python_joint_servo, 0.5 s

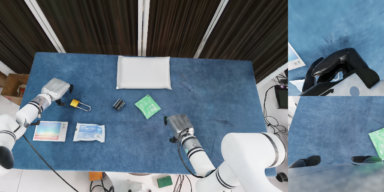R joints 96 -90 -22 -116 -6 80 -11, 374 -91 83, -13 42 -90, 96 29 -1, 58, tips -19 87 128, -31 135 143, -33 83 89, -45 83 72, -61 80 64. L joints -53 -86 25 -35 84 40 -37, 526 389 39, -6 -15 -99, 94 -33 -1, 57, tips 3 87 129, 17 134 146, 23 84 90, 37 81 75, 53 79 68. Camera 199 32 885, 39 -1 -92, 4 -100 3
right.servo_j([1.667, -1.571, -0.379, -2.020, -0.106, 1.389, -0.187])
right.gripper.move(0.058)
right.move_thumb(-0.019, 0.087, 0.128)
right.move_index(-0.031, 0.135, 0.143)
right.move_middle(-0.033, 0.083, 0.089)
right.move_ring(-0.045, 0.083, 0.072)
right.move_little(-0.061, 0.080, 0.064)
left.servo_j([-0.920, -1.498, 0.442, -0.607, 1.463, 0.707, -0.645])
left.gripper.move(0.057)
left.move_thumb(0.003, 0.087, 0.129)
left.move_index(0.017, 0.134, 0.146)
left.move_middle(0.023, 0.084, 0.090)
left.move_ring(0.037, 0.081, 0.075)
left.move_little(0.053, 0.079, 0.068)

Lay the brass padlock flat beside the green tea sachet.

right.gripper.move(0.056)
left.servo_j([-0.924, -1.502, 0.356, -0.748, 1.335, 0.666, -0.422])
left.gripper.move(0.055)
